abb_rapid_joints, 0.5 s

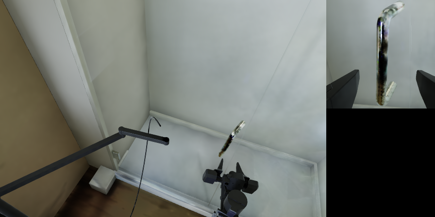R joints -31 114 82 32 -18 6, 544 -259 269, 98 -22 0, -22 -97 -9, 55. Camera 155 6 1014, 67 -1 -74, -1 -100 1
MoveAbsJ [-30.5,114.5,82.5,31.8,-17.7,5.6], vmax, fine, tool0;
g_MoveTo 55.4;

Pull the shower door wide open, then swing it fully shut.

MoveAbsJ [-28.4,137.1,113.8,23.3,-20.4,5.6], vmax, fine, tool0;
g_MoveTo 42.2;
